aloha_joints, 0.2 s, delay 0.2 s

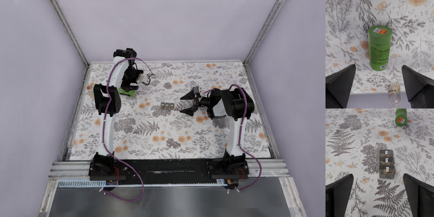R joints 8 124 43 78 -77 -3, 349 -86 78, 8 100 -1, 100 -8 0, 86. L joints -12 139 136 -85 7 91, 472 224 108, 2 -12 -99, -97 22 -5, 80. Camera -196 25 966, 51 0 -86, -1 -100 -1
[-0.215, 2.427, 2.374, -1.477, 0.118, 1.581, 0.92, 0.144, 2.165, 0.750, 1.355, -1.341, -0.055, 1.00]

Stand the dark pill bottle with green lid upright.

[-0.203, 2.483, 2.363, -1.463, 0.039, 1.614, 0.93, 0.144, 2.165, 0.750, 1.355, -1.341, -0.055, 1.00]
